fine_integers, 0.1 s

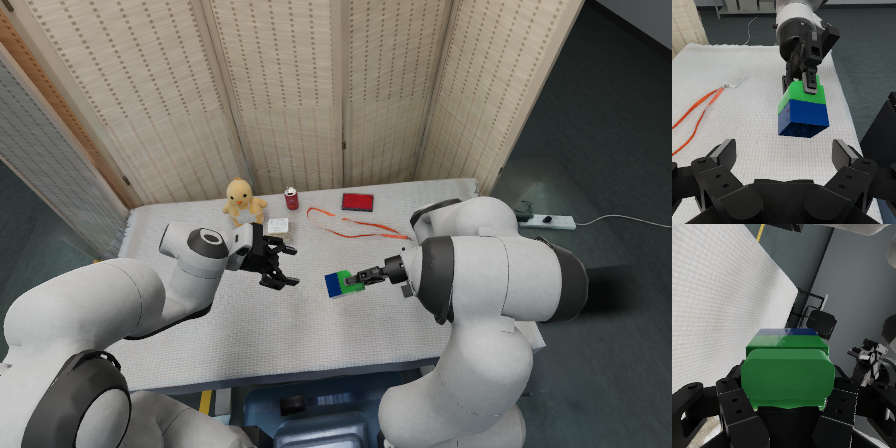R 377 -105 196, -9 96 -28, -35 23 91, 60. L 396 46 271, 6 -81 -59, -100 -6 -2, 85. Camera -100 -53 1078, 62 -2 -79, -6 -100 -2
37663,-10486,19580,-5088,23455,17909,5997,39550,4625,27134,17159,-16228,8886,8499

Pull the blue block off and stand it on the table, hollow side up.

40175,-10120,22122,-3525,21788,20596,1991,40689,1513,25735,16333,-15308,9585,8500
